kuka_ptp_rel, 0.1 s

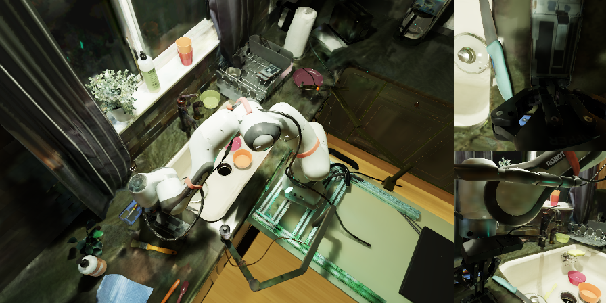R joints 34 39 22 -94 -19 131 51, 555 -407 21, 1 0 -100, 98 22 1, 15. Camera 652 64 1182, -41 -32 -85, -62 79 0

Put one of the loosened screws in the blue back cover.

PTP_REL {A1 -0.03, A2 0.01, A3 0.02, A4 0.00, A5 -0.09, A6 -0.02, A7 0.02}
GRIP(15.0)
